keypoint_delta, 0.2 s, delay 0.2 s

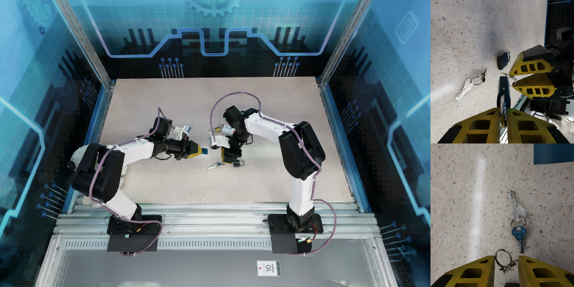R 32 881 442, -42 87 -25, -9 23 97, 16. L -72 847 456, 87 49 6, 50 -87 -6, 4. Camera 946, -1 86 51, 100 1 0

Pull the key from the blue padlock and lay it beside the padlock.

R472493439544528540557518510 L465517477486510426491502429
